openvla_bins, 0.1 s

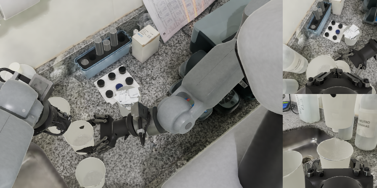R -181 133 1024, -89 27 36, -7 -87 49, 72. L -186 59 887, 14 9 99, 88 45 -16, 4. Camera 1016, 0 -49 -87

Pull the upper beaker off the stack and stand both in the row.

132 128 127 128 128 127 172 130 128 128 128 128 129 0
